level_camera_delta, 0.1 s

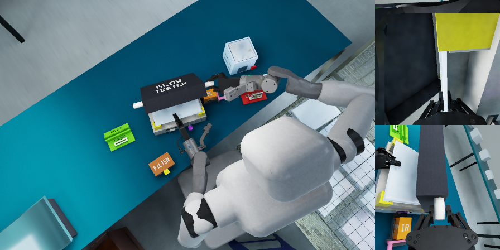R 104 996 469, -87 45 19, -22 -71 67, 23. L -52 1154 376, -46 0 89, 0 100 0, 5. Camera 1263, 1 96 27, 100 -1 0

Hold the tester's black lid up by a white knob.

R500500500500500500499 L500505500500500500495
